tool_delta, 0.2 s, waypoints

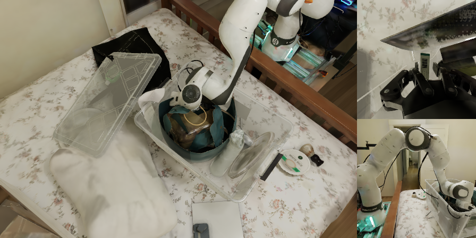R 59 1103 614, 2 94 34, 60 26 -76, 42. Camera 1123, 0 89 45, 100 0 0

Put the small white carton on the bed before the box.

R490505513500499500499
